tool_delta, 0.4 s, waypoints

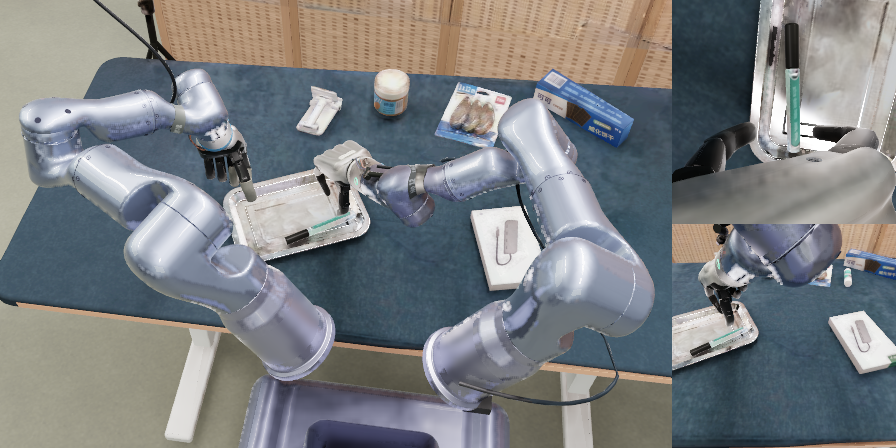R -4 1058 889, -8 99 -10, -43 6 90, 47, tips 15 92 118, 6 130 142, -6 84 88, -24 75 84, -40 78 72. L -156 1018 876, 39 80 -45, -19 55 81, 43, tips -17 90 121, -6 126 144, 6 79 94, 21 77 75, 36 81 62. Camera 1137, 0 78 62, 100 0 0

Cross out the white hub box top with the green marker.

R509508521503500498497t500500500i500500500 L500500500500500500506t500500500i500500500
